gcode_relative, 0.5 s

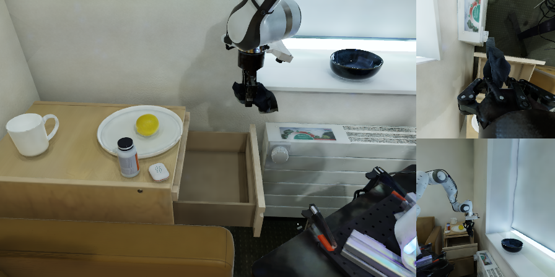R 583 14 290, -2 -1 -100, -88 48 1, 37. Camera -71 564 829, 66 -41 -64, -53 -85 0

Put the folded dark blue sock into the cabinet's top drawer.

G91 G1 X12.9 Y55.6 Z-21.9 A0.0 B0.0 C0.0 S0.0
